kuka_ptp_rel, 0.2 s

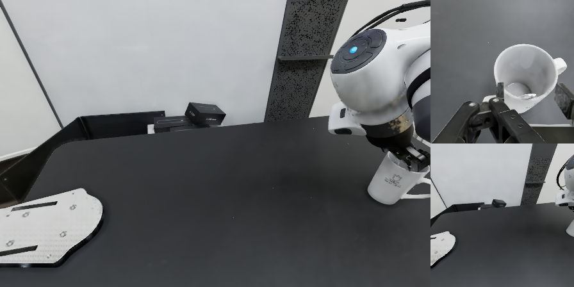R joints -12 26 23 -124 -64 115 -34, 521 -63 147, 0 -72 -70, -100 1 0, 60. Camera 271 448 463, 76 -21 -61, -25 -97 2

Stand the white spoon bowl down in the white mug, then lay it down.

PTP_REL {A1 0.08, A2 0.21, A3 -0.05, A4 0.19, A5 -0.07, A6 -0.09, A7 0.08}
GRIP(19.8)
